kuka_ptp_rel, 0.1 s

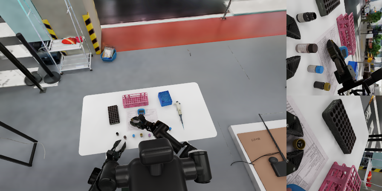R joints -22 -8 44 -82 -13 28 10, 512 129 11, 56 66 -50, 76 -65 -1, 28. L joints 43 39 -5 -108 21 -18 -9, 315 216 31, 83 -47 -31, -50 -87 0, 35. Camera -100 46 1366, 54 -3 -84, -10 -99 -3

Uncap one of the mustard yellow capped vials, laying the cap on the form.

R: PTP_REL {A1 0.23, A2 0.22, A3 -0.38, A4 -0.02, A5 0.66, A6 0.06, A7 0.35}
R: GRIP(36.8)
L: GRIP(35.4)
